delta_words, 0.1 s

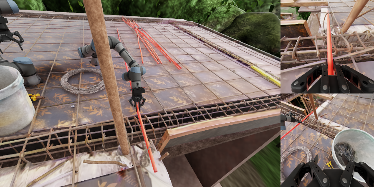R -703 371 756, 37 87 -32, -68 2 -73, 88. L 56 732 717, 14 78 -61, -98 0 -22, 21. Camera 796, 6 62 78, 99 -10 0

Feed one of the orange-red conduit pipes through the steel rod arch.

L right 3 near 12 tipaway 0 close 21
